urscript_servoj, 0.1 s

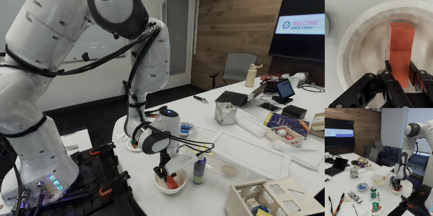R joints -16 44 -2 -140 -24 184 -85, 404 -94 35, 0 0 -100, -100 0 0, 29. Camera 136 -516 652, 45 77 -46, 86 -51 -2
servoj([-0.2839, 0.7697, -0.0383, -2.4444, -0.4213, 3.2045, -1.4802])
rq_move(171)

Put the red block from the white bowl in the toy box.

servoj([-0.2856, 0.7613, -0.0373, -2.4503, -0.4219, 3.2018, -1.4805])
rq_move(254)
